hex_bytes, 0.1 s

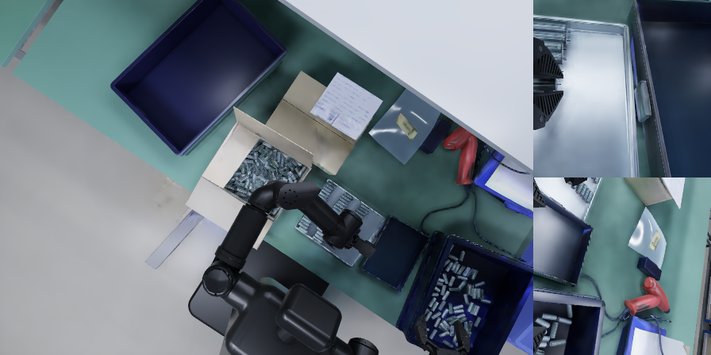R 574 1223 -396, 14 59 79, 98 0 -18, 108. L 369 1491 -123, 42 89 18, -49 39 -78, 13. Camera 1513, 0 100 5, 100 0 0

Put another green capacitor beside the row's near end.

80080080080080080000080980E7FC7E5803803C35
